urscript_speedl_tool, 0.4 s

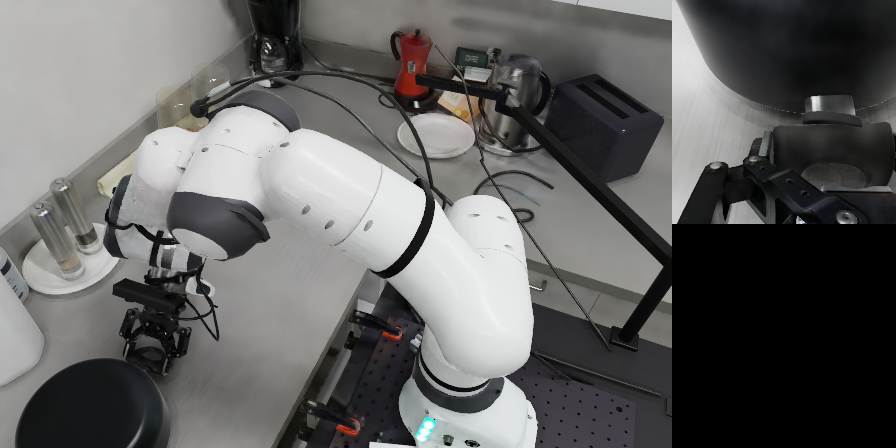R -382 960 549, -28 67 -68, -94 -4 35, 83. Camera 984, 0 71 71, 100 0 0

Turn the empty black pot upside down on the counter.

speedl(in_tool([-0.001, -0.001, 0.002, 0.00, 0.00, 0.01]), a=5)
rq_move(126)
